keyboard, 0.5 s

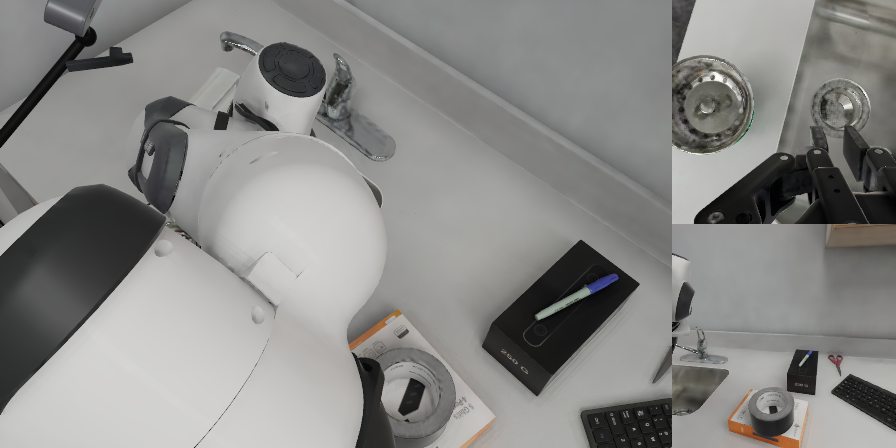R -148 769 574, -32 92 24, 49 -6 87, 15. Camera 897, 0 83 56, 100 0 0

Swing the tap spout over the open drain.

> d31 f3 w50 i1 j1
